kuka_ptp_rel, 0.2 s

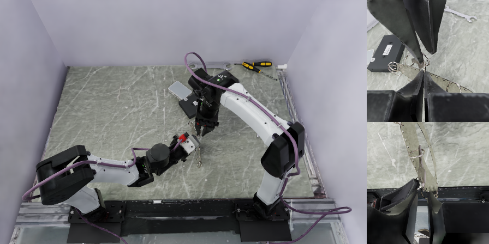R joints 37 102 100 -80 -2 48, 244 -76 192, 8 11 -99, -17 -98 -13, 14. L joints -65 87 30 51 -17 13, 226 -52 165, 66 -75 -8, -74 -63 -25, 2. Camera -178 11 957, 52 -3 -86, -2 -100 2

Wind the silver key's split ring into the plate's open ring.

R: PTP_REL {A1 0.07, A2 0.05, A3 -0.38, A4 0.39, A5 0.00, A6 -0.01}
R: GRIP(12.6)
L: GRIP(0.0)
